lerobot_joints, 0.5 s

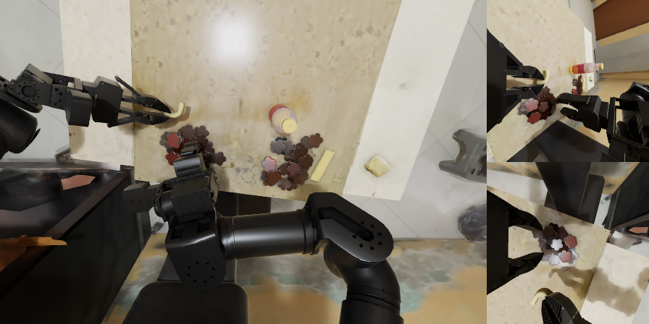R joints -42 -19 91 -116 58 80 96, 263 7 74, -2 6 -100, 97 25 0, 51. L joints -51 44 -82 -70 31 -20 -62, 378 78 95, -27 -80 -54, -95 32 -1, 9. Camera 460 -101 695, -31 -1 -95, 2 -100 0
{"right_j1.pos": -41.8, "right_j2.pos": -19.2, "right_j3.pos": 91.3, "right_j4.pos": -115.7, "right_j5.pos": 57.5, "right_j6.pos": 79.6, "right_j7.pos": 95.9, "right_grip.pos": 55, "left_j1.pos": -51.0, "left_j2.pos": 43.7, "left_j3.pos": -81.9, "left_j4.pos": -70.4, "left_j5.pos": 31.5, "left_j6.pos": -19.8, "left_j7.pos": -62.0, "left_grip.pos": 9}

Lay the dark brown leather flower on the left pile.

{"right_j1.pos": -42.9, "right_j2.pos": -34.8, "right_j3.pos": 88.8, "right_j4.pos": -127.1, "right_j5.pos": 47.2, "right_j6.pos": 65.0, "right_j7.pos": 88.4, "right_grip.pos": 56, "left_j1.pos": -48.2, "left_j2.pos": 47.8, "left_j3.pos": -85.1, "left_j4.pos": -88.3, "left_j5.pos": 28.0, "left_j6.pos": -10.7, "left_j7.pos": -51.0, "left_grip.pos": 2}
